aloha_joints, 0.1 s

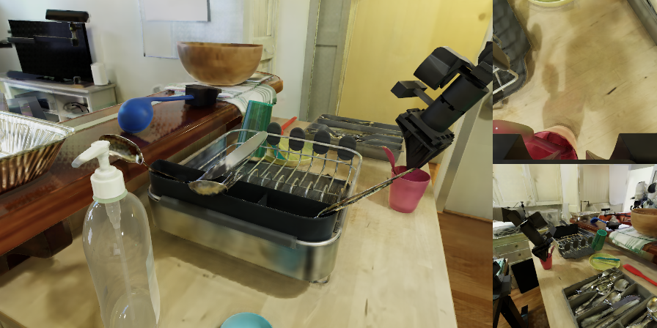R joints -18 79 66 -49 1 13, 287 -85 91, 44 -17 -88, -49 -87 -8, 29. Camera 382 619 380, 37 -82 -44, -91 -42 2
[-0.308, 1.377, 1.155, -0.855, 0.025, 0.220, 0.39]

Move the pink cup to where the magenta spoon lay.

[-0.306, 1.384, 1.132, -0.852, 0.028, 0.220, 0.38]
